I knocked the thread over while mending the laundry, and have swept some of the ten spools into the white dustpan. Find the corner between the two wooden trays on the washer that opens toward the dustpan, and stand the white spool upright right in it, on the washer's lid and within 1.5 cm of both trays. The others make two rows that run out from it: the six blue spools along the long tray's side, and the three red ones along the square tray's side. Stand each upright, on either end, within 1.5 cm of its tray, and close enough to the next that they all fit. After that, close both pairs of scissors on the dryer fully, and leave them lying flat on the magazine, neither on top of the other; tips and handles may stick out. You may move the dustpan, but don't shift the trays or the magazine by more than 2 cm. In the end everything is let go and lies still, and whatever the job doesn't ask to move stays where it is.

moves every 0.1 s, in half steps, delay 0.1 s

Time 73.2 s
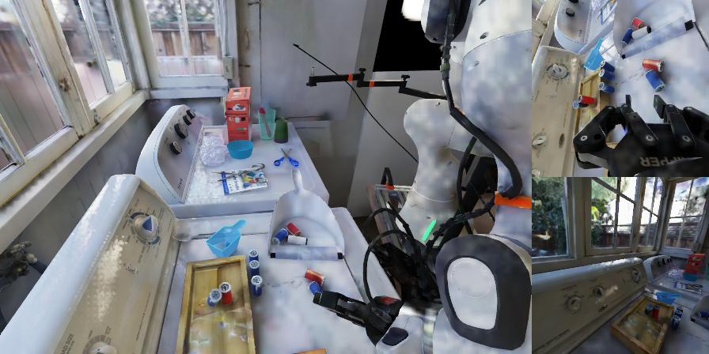C533 R528624326449559562578562506044e588498364

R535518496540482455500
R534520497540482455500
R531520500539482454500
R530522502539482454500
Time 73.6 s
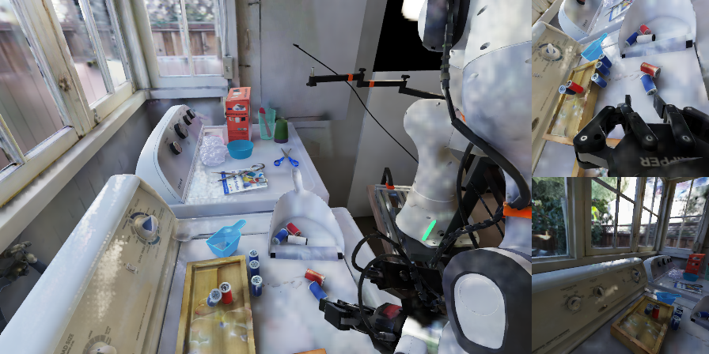C533 R531626325452558566587543525044e586501362

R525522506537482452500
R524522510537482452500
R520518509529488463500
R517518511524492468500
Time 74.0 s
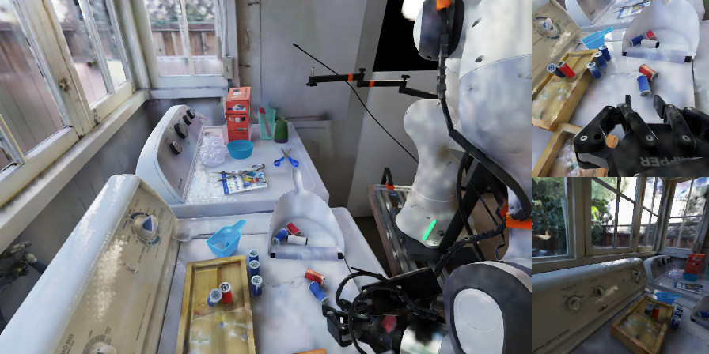C533 R533628326455556569589521541044e584503360

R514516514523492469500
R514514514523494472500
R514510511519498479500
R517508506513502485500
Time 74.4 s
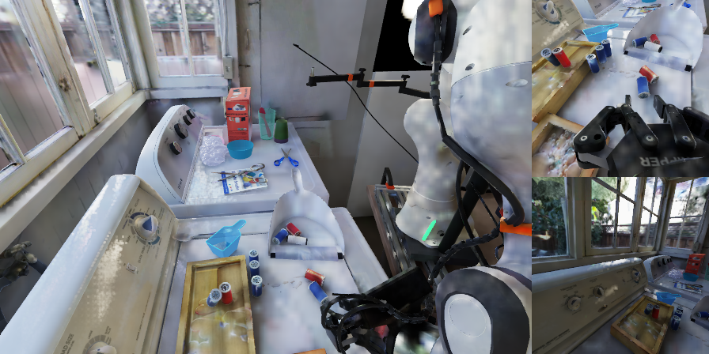C533 R532629327457556571588507547044e583505359

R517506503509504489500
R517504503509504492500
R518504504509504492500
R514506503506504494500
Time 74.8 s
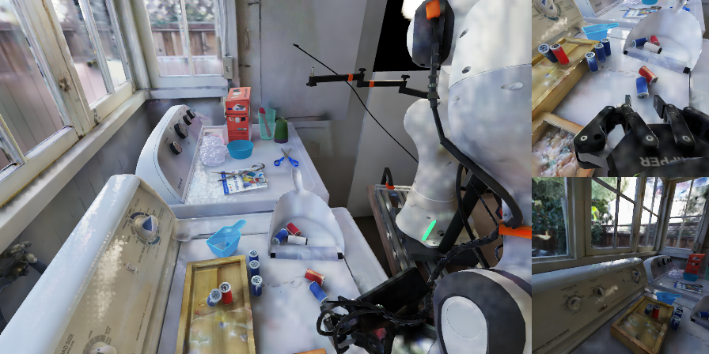C533 R533630328459555573588503548044e582505359

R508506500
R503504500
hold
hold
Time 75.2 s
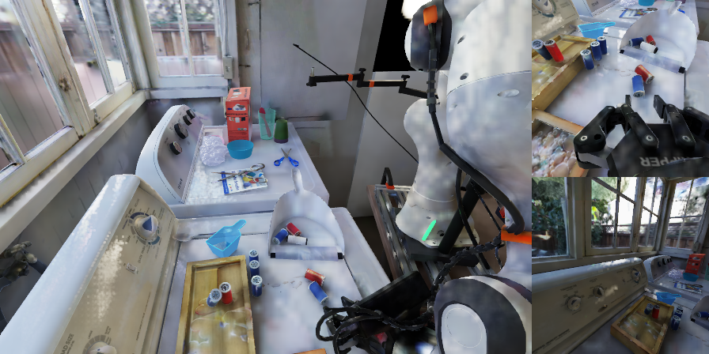C533 R534631328462555574589500546044e581507358

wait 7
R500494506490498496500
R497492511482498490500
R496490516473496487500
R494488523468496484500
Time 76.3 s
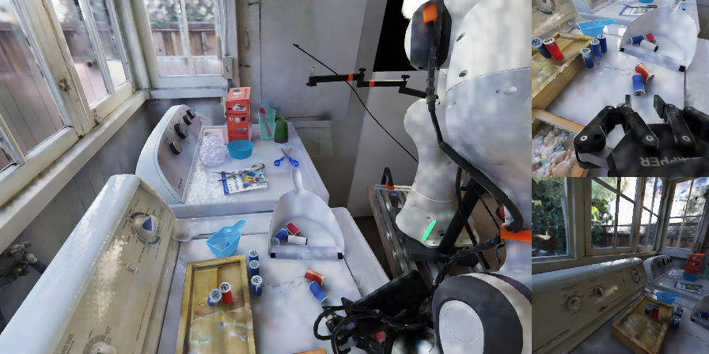C533 R534631327463558573589499546044e581505360

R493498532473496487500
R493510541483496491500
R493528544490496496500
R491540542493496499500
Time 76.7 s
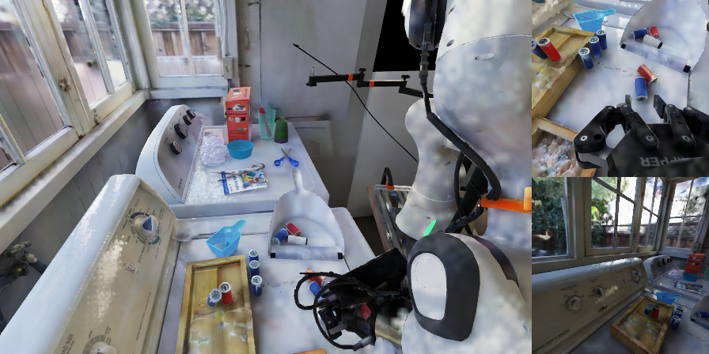C533 R532630331466567566589499546044e583500366

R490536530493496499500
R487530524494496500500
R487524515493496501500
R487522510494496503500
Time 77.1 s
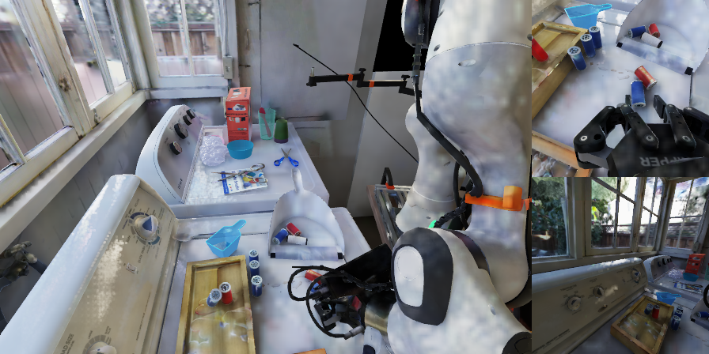C533 R532634336467568566589498546044e582500368

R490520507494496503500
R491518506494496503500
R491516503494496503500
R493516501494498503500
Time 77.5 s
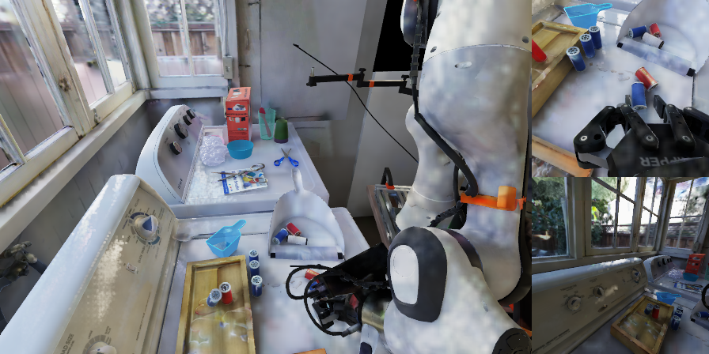C533 R531635337467567566588498547044e582500368

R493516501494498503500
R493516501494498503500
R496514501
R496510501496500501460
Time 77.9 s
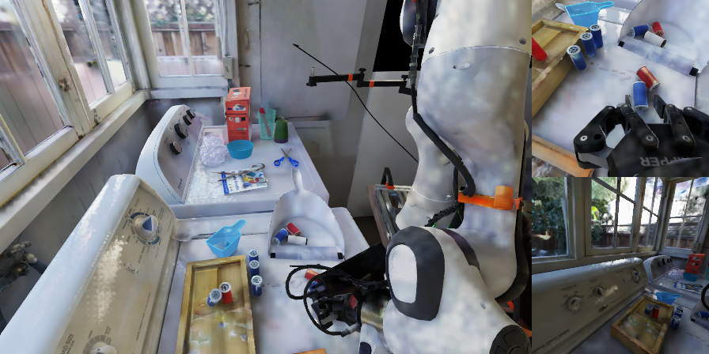C533 R530636337466568565588499547044e581500368

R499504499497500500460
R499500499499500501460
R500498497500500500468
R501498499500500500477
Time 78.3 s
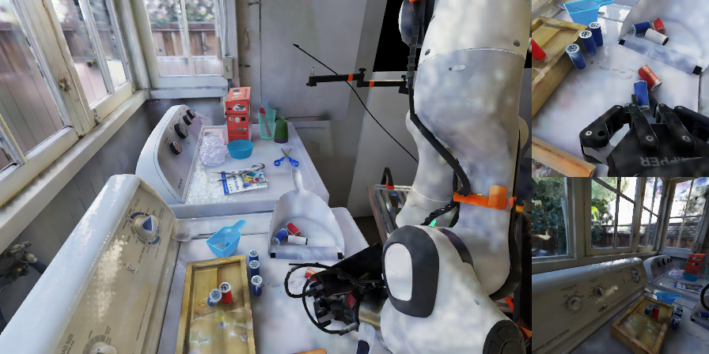C533 R530637337466569564588500547024e581500369

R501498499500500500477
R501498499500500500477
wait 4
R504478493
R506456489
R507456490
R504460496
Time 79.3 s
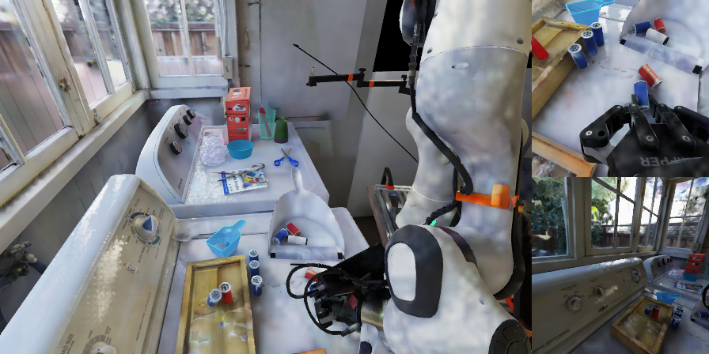C533 R530636336465569563588501548023e582499369

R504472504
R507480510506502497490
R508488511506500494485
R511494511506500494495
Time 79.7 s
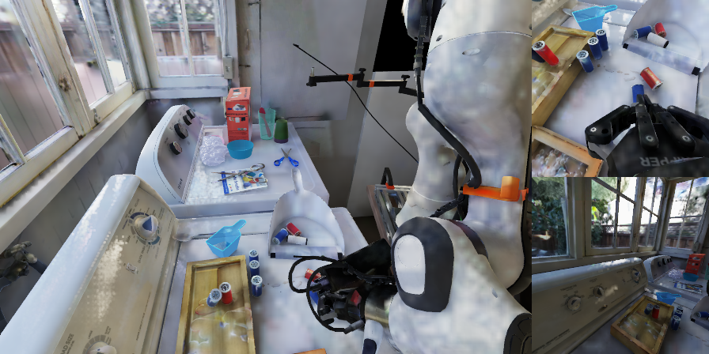C533 R529632335464569562588503548003e584498370

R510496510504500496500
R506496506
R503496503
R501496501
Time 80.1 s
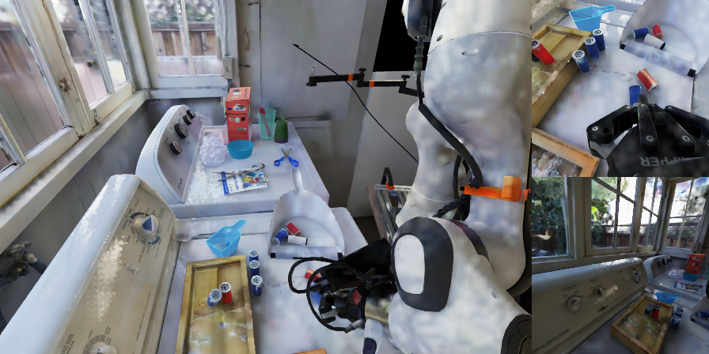C533 R531632336465569564588500548000e584497370

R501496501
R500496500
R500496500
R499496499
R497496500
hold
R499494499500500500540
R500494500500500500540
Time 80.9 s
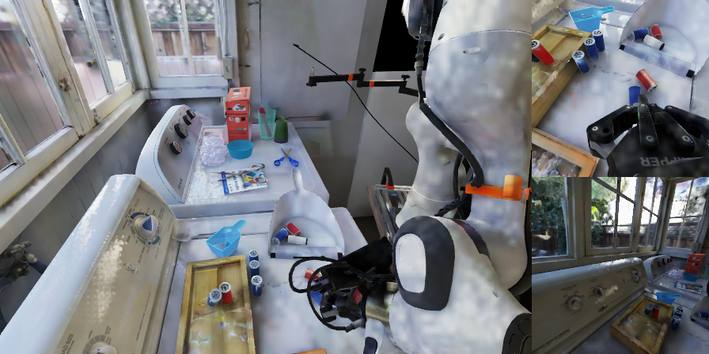C533 R531631336465569564588500548001e584497370

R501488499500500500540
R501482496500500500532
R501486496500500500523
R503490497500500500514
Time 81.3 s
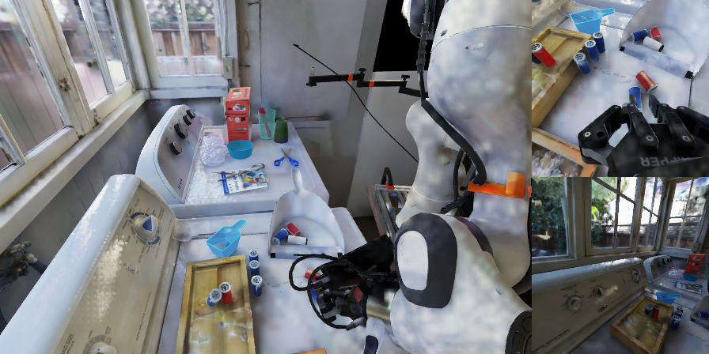C533 R531630336465569564588500548033e585497370

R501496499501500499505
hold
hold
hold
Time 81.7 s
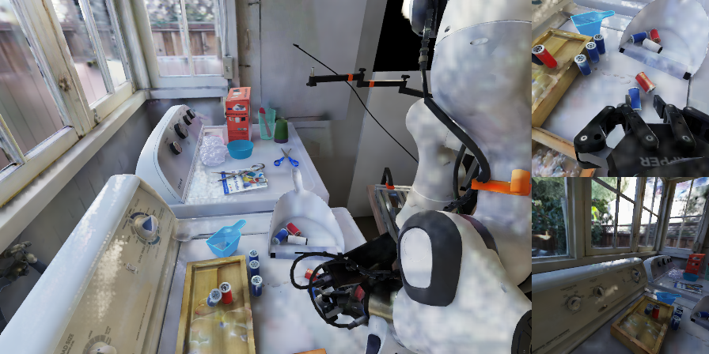C533 R531629335465569564588500548043e585496371

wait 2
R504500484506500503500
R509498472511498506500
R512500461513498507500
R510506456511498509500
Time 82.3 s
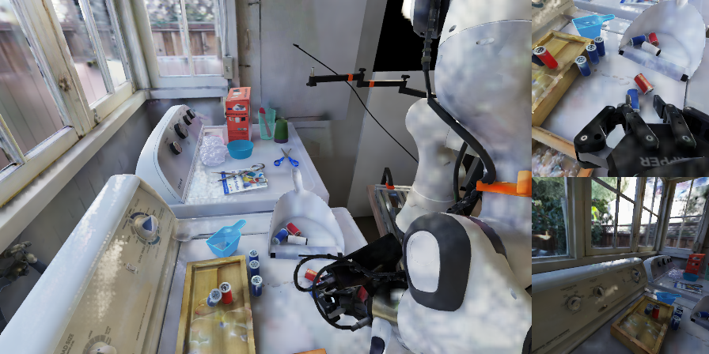C533 R532627335464566566587499549043e586496370

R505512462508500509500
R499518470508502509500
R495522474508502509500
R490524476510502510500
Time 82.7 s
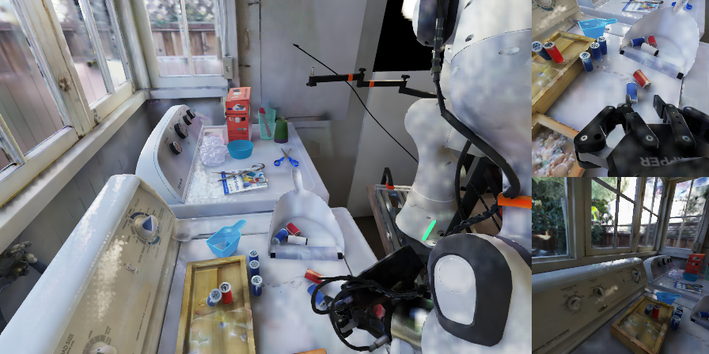C533 R535626331462562569587498550043e585499365

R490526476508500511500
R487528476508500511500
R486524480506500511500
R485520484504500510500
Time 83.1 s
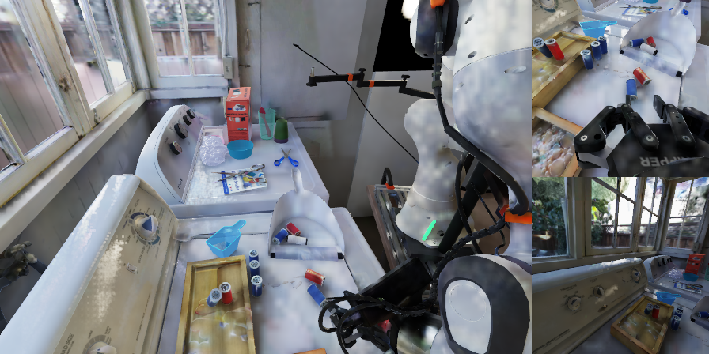C533 R536628329461558572586496550043e584502362

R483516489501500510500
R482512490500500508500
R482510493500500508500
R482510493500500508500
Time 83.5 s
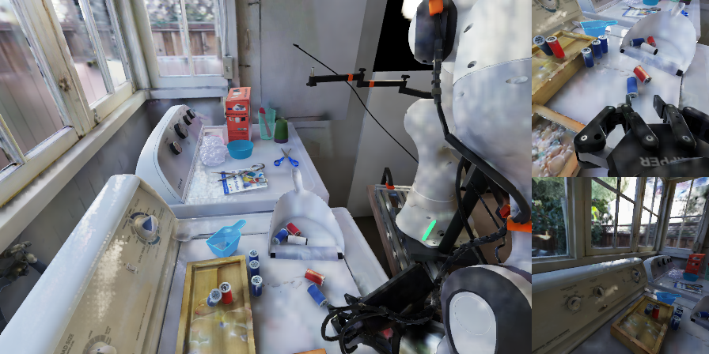C533 R536629328460557572586497550043e583504360

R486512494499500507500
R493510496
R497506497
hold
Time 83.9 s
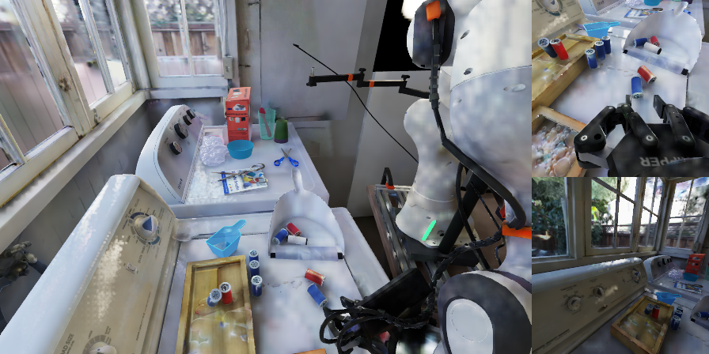C533 R534630327459555572587500550043e582505359

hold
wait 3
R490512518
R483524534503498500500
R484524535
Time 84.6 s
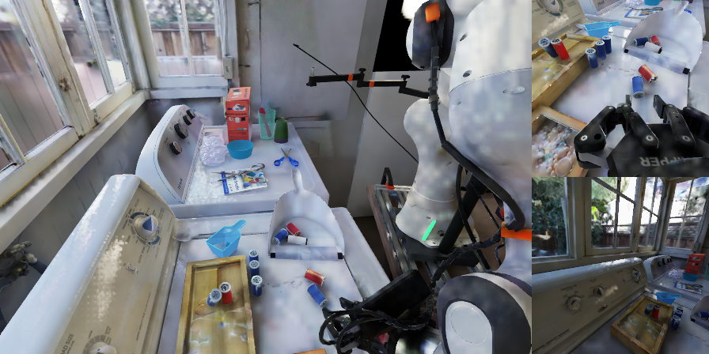C533 R533630327458555572587500550043e582506359

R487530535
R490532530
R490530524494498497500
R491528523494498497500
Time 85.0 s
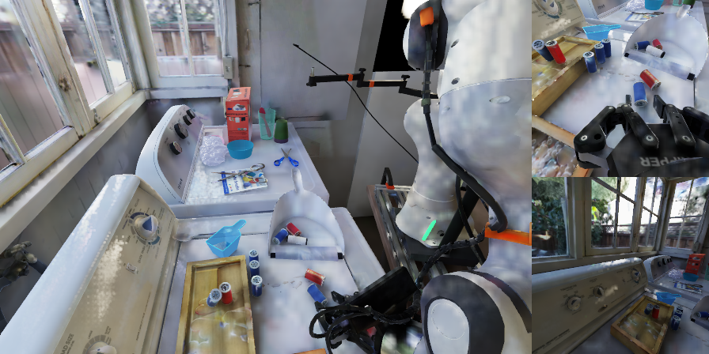C533 R530633332457552574586499550043e581507359

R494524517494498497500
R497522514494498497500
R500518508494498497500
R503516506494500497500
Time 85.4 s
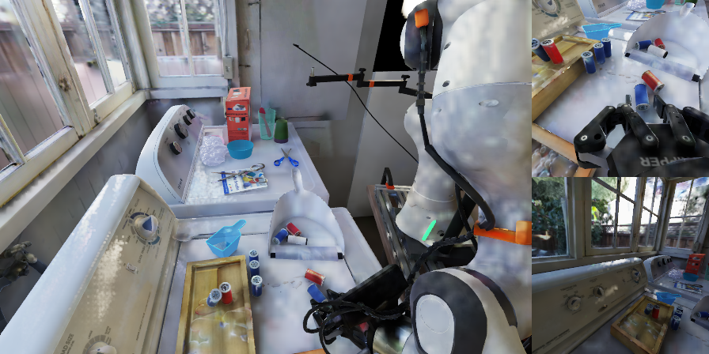C533 R529634334457552573586500551043e580507359

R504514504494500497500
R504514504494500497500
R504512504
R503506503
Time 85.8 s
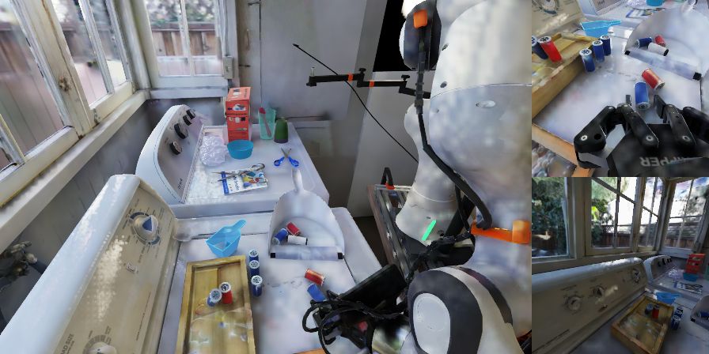C533 R529636335457554573586500551043e579507359

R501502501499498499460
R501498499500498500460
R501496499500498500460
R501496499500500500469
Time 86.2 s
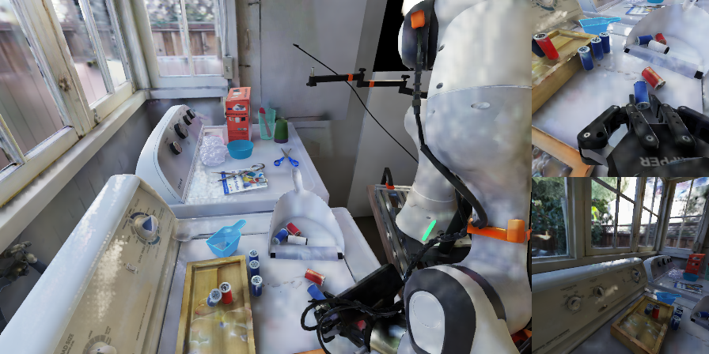C533 R529637335457555572586499551027e579507360

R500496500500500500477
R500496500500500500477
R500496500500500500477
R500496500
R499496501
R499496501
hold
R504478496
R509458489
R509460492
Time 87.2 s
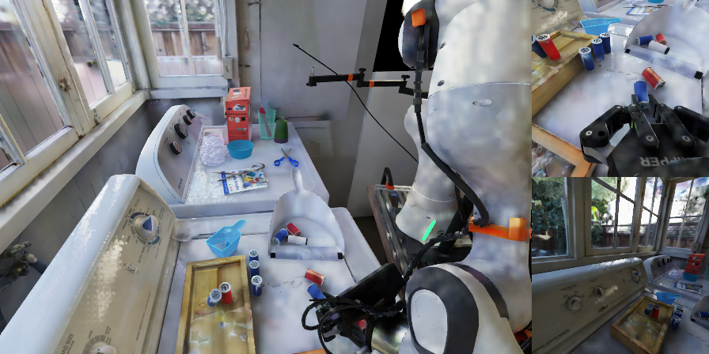C533 R529636334457555571586500552024e580506360

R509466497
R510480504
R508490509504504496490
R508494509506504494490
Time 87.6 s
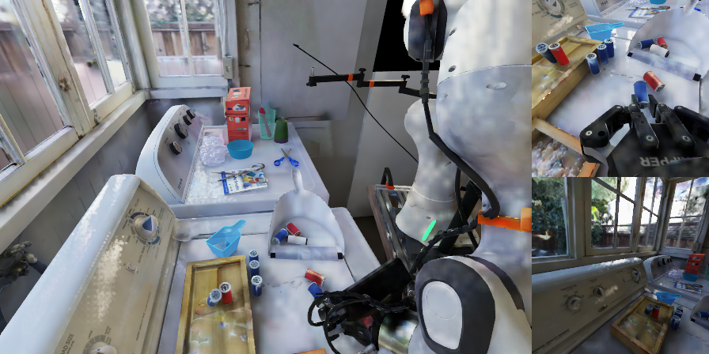C533 R529632333455556570585503552024e581504362

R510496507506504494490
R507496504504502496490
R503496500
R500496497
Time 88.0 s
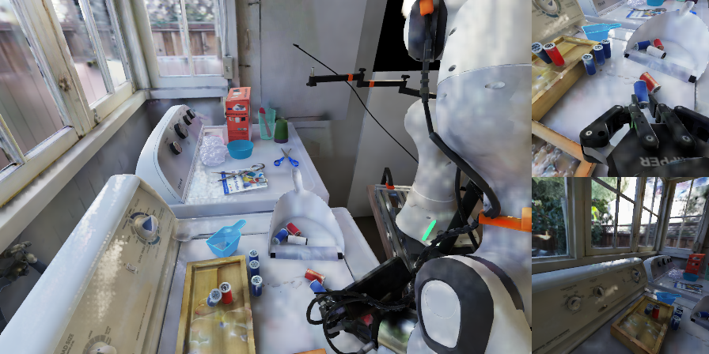C533 R530631334457555572586500551024e582504362

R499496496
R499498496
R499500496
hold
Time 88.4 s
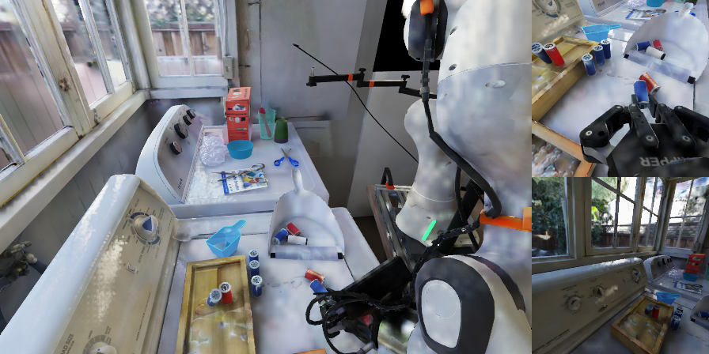C533 R530631334457555572586500551024e582503362

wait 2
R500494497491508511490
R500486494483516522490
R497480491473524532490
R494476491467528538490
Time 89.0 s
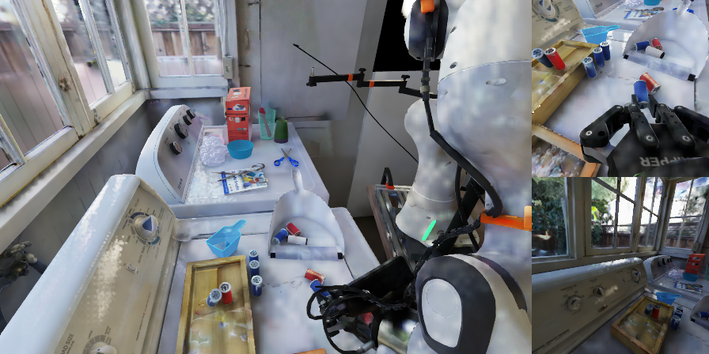C533 R530630333458555572588506548024e582503362

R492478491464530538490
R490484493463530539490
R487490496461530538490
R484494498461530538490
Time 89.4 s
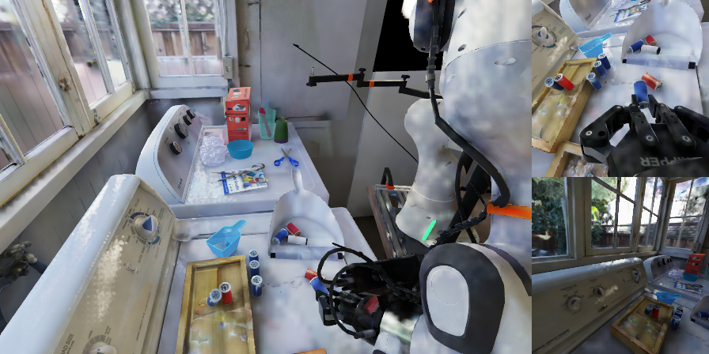C533 R528625331457558570590528532023e584501364

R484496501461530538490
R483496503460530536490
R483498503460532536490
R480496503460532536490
